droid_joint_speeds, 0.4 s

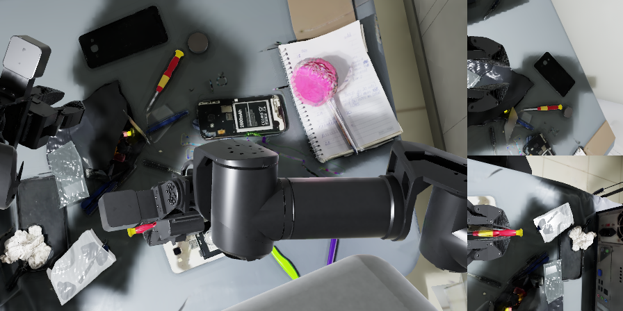R joints -47 -9 80 -101 -15 69 32, 291 165 58, -4 44 -90, 100 8 0, 12. L joints -21 40 -19 -105 19 73 -29, 509 264 101, 42 -30 -86, -58 -82 0, 27. Camera 155 42 1146, 21 -3 -98, -14 -99 0

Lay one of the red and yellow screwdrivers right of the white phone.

[-0.36, -0.32, 0.33, -0.14, 0.05, -0.53, 0.46, 1.00, 0.00, 0.00, 0.00, 0.00, 0.00, 0.00, 0.00, 0.72]
